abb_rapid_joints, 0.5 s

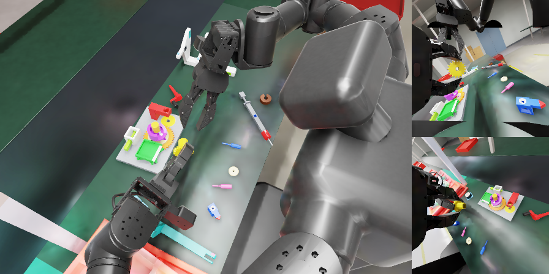R joints -56 -59 56 -144 -179 -41 -67, 345 -53 231, 12 52 -85, -76 -50 -42, 38. L joints -74 67 -97 -120 -61 -22 11, 341 8 172, 12 -94 -31, 45 33 -83, 57. Camera 101 321 886, 25 -46 -85, -88 -47 0
T_ROB_R: MoveAbsJ [-55.9,-58.9,56.4,-144.1,-179.1,-41.2,-67.3], vmax, fine, tool0;
T_ROB_R: g_MoveTo 38.4;
T_ROB_L: MoveAbsJ [-74.4,67.4,-97.5,-119.7,-60.7,-22.0,11.3], vmax, fine, tool0;
T_ROB_L: g_MoveTo 57.3;

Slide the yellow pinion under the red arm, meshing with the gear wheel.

T_ROB_R: MoveAbsJ [-50.4,-54.4,54.2,-143.1,-172.8,-42.4,-70.3], vmax, fine, tool0;
T_ROB_R: g_MoveTo 38.1;
T_ROB_L: g_MoveTo 17.4;
